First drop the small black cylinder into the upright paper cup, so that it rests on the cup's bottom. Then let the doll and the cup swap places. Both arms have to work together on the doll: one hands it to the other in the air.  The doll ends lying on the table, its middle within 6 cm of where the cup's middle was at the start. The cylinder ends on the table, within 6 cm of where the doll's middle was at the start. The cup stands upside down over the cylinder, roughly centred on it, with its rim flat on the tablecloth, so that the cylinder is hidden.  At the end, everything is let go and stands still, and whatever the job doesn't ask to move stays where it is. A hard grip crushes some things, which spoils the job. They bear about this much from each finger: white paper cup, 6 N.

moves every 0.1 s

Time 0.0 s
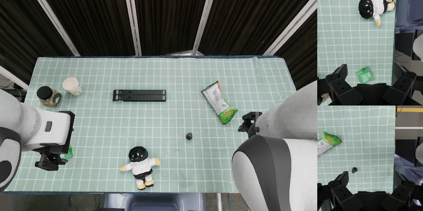C569 R557637273499600498497498400085e553552156 L429639273502600497501497400085e428553156

L513506503500494500468
L526512506500489500468
L539518509500484500471
L546525510499482500480
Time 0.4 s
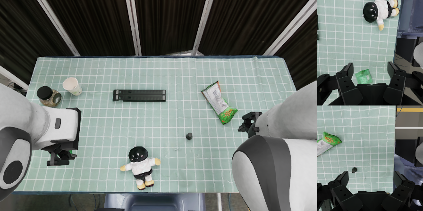C569 R557637273499600498497498400085e553552156 L435640275502600499511499401058e429552158

L548529510499481500489
L547531510499480500500
L546530510499480500500
L546529510499480500500
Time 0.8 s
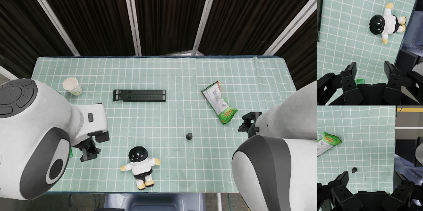C569 R557637273499600498497498400085e553552156 L448646277501600500529499404052e431550164

L546529510498480500500
L547528510498479499500
L548527511498479499500
L548526513499479499500
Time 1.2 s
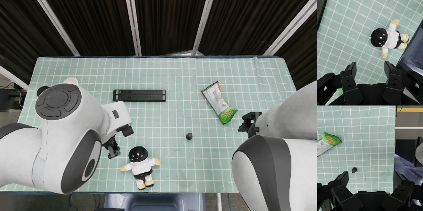C569 R557637273499600498497498400085e553552156 L460653279501600500547500412052e434547171

L549525514499480499500
L550526514498480499500
L550526514498480499500
L550526514498479498500
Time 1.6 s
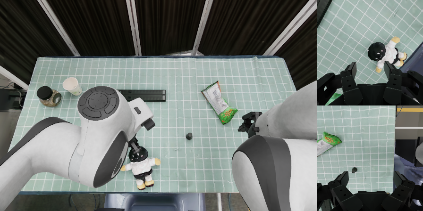C569 R557637273499600498497498400085e553552156 L473659282500600501563501422052e437545180

L550527514498479498500
L548527515498479498500
L547527516498479499500
L546527517498480500500
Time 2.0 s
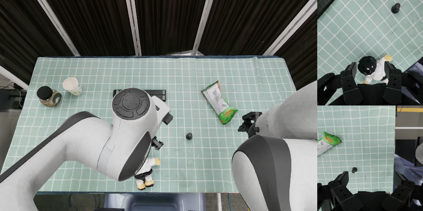C569 R557637273499600498497498400085e553552156 L487664285501600501577500436052e439545191

L546527517498480500500
L547528517498480500500
L547528517498480499500
L548529517498480499500
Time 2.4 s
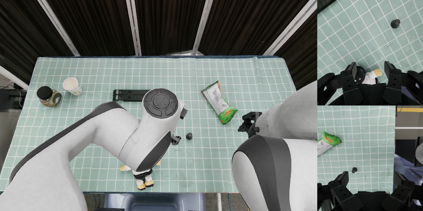C569 R557637273499600498497498400085e553552156 L499670288500600502588501452052e441546205

L549529516498479499500
L550530516498479499500
L551532514497479498500
L551533513497479498500
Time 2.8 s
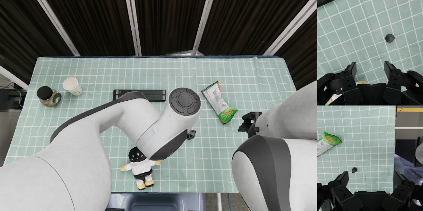C569 R557637273499600498497498400085e553552156 L512676291499600502595501470052e442550219

L546535513498481498500
L539534513498483499500
L532532512499485500500
L523524510499490500500
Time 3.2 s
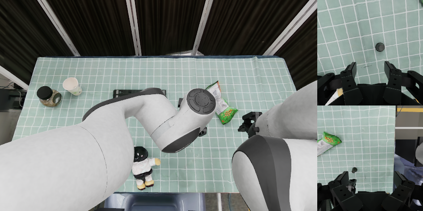C569 R557637273499600498497498400085e553552156 L522683293500600500599500486052e446555230

L519521509499491500500
L516518508500492500500
L514517508500493500500
L513516506500494500500
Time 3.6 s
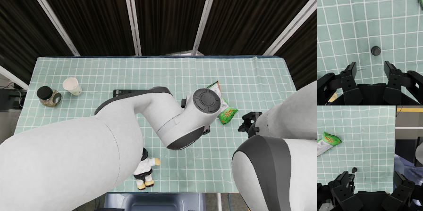C569 R557637273499600498497498400085e553552156 L525687294500600500600500493052e448558234

L513515506500494500500
L512515506500495500500
L512515506500495500500
L512515506501495500500
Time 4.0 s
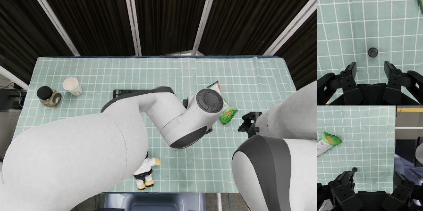C569 R557637273499600498497498400085e553552156 L528689295500600499600500497052e450560236

L509513505501496500500
L507511504
L505509504
L504508504
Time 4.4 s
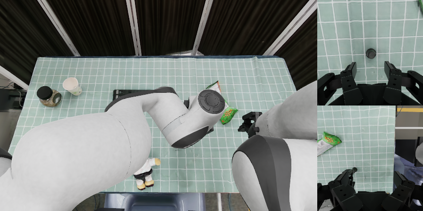C569 R557637273499600498497498400085e553552156 L529690295500600500600500499052e451561237

L503508504
L503508503
L503506502
L502503501
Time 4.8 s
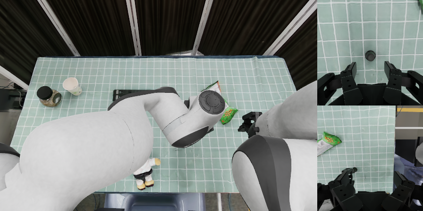C569 R557637273499600498497498400085e553552156 L530692296500600500600500500052e452562239

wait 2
L499498500
L499498499
L498499499
L498499499
L498499499
L498499499
L498499499
L498499499
L499510500
L499521500
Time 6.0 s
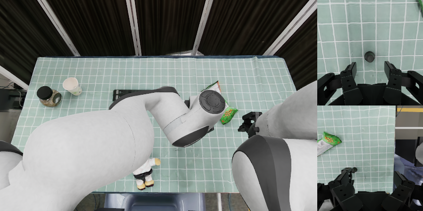C569 R557637273499600498497498400085e553552156 L530693297500600501600500500052e452563240

L500531500
L502539499
L503540499
L503537499
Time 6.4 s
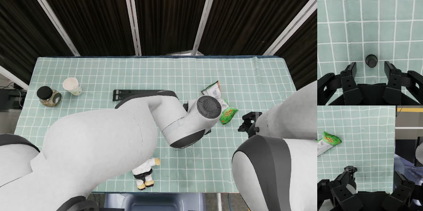C569 R557637273499600498497498400085e553552156 L529701296499600501600501500052e454566243

L504526501
L504515502
L505507503500500499460
L506502504500500499460
